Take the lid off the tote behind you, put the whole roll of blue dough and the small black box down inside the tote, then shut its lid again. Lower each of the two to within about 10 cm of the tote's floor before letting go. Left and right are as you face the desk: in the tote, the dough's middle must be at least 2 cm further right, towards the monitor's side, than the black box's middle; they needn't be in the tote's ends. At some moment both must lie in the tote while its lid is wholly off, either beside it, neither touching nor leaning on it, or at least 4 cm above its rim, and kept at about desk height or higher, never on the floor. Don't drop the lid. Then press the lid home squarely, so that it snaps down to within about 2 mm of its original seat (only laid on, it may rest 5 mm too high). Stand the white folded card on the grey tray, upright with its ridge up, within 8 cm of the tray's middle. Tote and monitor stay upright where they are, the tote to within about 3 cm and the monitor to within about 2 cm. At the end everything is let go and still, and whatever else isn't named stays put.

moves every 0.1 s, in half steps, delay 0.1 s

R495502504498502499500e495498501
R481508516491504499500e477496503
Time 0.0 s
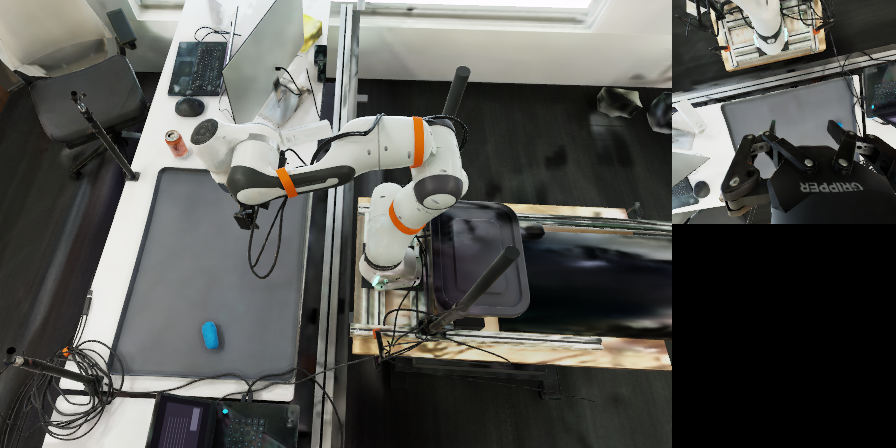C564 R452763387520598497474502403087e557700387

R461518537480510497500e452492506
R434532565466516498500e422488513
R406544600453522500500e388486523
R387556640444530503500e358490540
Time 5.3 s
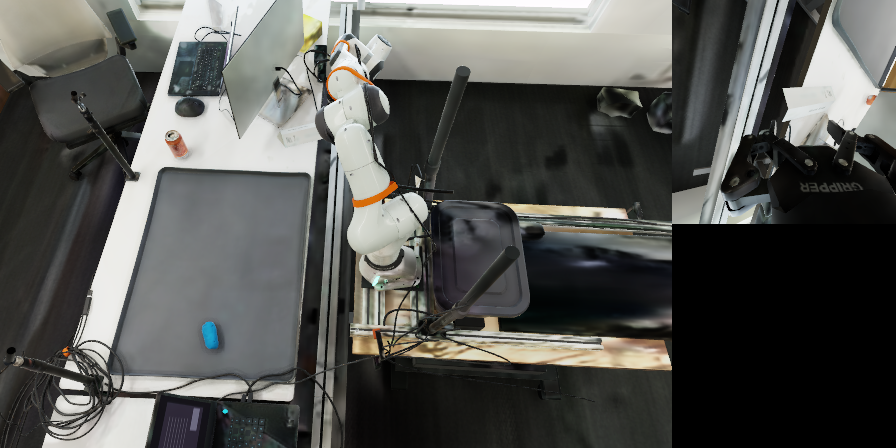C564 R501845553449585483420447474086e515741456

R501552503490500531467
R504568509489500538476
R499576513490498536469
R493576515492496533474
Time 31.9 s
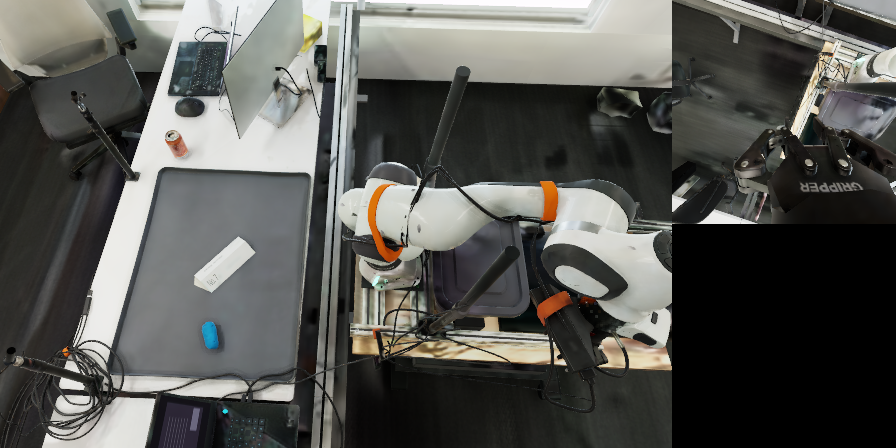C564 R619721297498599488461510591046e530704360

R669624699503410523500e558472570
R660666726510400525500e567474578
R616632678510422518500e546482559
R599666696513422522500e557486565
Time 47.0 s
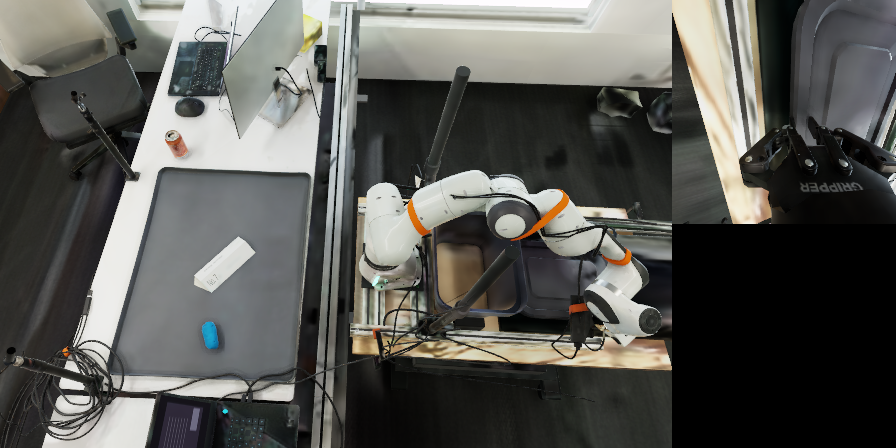C564 R702863344496595531506469595029e615747385

R519516488499502490490
R520506486498502492490
R523498486498502492490
R523494486496500491490
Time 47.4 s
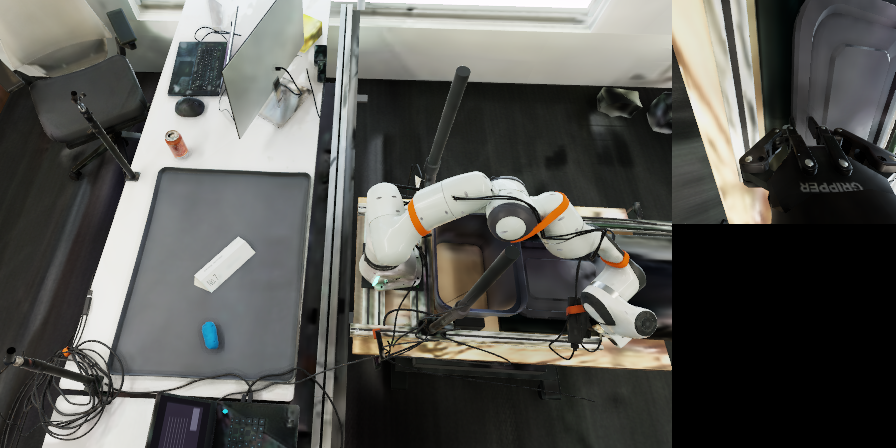C564 R702865344497595532507469595029e615748385

R523494486496500491514
R523492486496500491500
R523492486496500491517
R523490486496500491511
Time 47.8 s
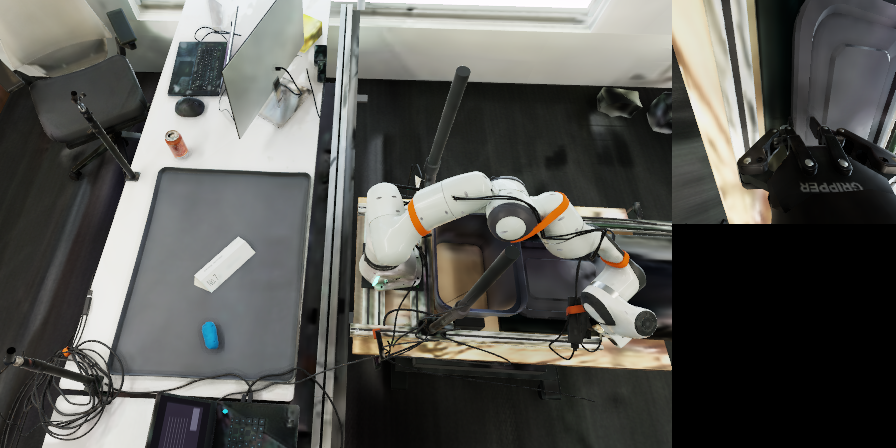C564 R702865344497595532507469595043e615748385

R521454473498500492518
R521418461498500492515
R518420462498500492513e489474498
R512432472500500493500e490476501
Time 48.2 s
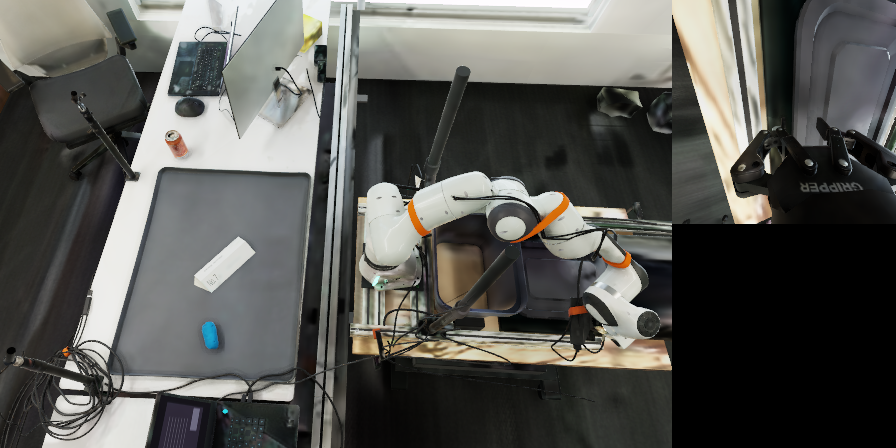C564 R703861341499595531507469595061e615747384

R507454485
R508472495
R507480500
R507482500
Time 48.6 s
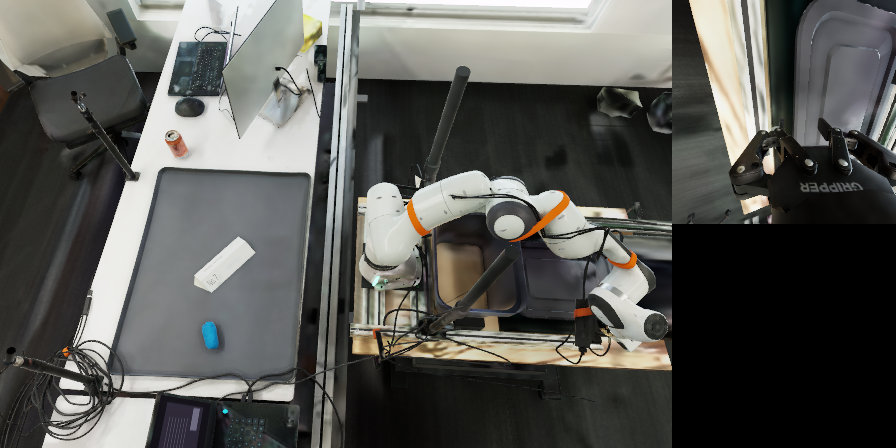C564 R703857339499595531507470595061e614746384

R505482499
R504486498
R501490498
R500494500
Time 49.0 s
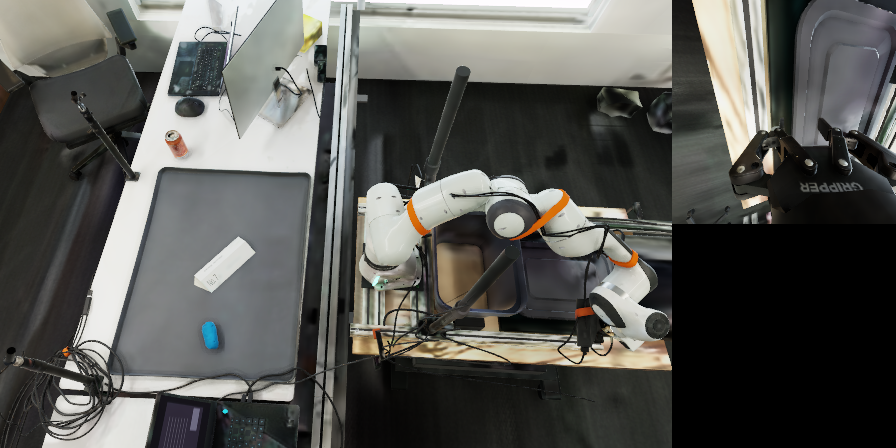C564 R704855339501595530506470595061e614745384

hold
hold
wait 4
R477498488500506507500e497494498
R422486455500518523500e490480489
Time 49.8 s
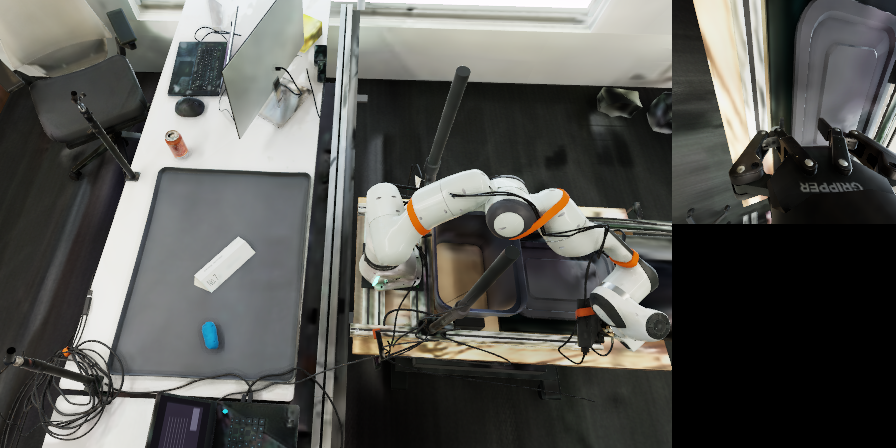C564 R704855339500595531506469595061e613744384

R340466412501538545500e477460477
R252438377501558568500e462438465
R298442405500548554500e465444469
R260422413502560562500e456434464
